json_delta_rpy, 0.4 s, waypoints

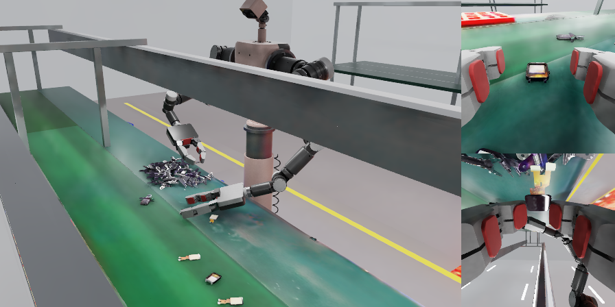R 318 -68 109, -6 89 -46, -100 -5 3, 30. L 504 227 31, 83 -48 -27, -51 -86 -2, 106. Base. Camera 1060 1715 855, -43 -83 -34, -89 46 0

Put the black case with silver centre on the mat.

{"right": {"position": {"x": 0.1, "y": 0.0, "z": 0.0}}, "left": {"position": {"x": 0.0, "y": -0.2, "z": -8.3}}}
